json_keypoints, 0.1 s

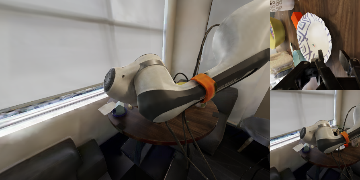R 587 177 70, -4 -77 -64, 3 64 -77, 36. Camera 379 552 353, 68 -63 -39, -70 -71 -7
{"arm": {"points": [591.9, 269.3, 146.6, 586.5, 159.4, 91.4, 587.9, 194.9, 48.5]}}

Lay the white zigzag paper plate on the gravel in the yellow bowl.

{"arm": {"points": [591.0, 241.5, 119.8, 586.7, 132.4, 63.0, 588.0, 167.8, 21.3]}}
